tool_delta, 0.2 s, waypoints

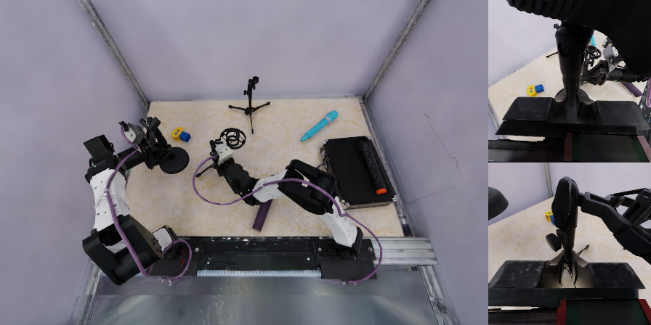R -138 764 455, -53 7 84, 84 -5 54, 14. L -285 618 407, 76 16 63, 64 -2 -77, 17. Camera 862, -3 87 49, 100 4 0

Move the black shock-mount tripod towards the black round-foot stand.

R494495501501504503486 L500500500500500500483
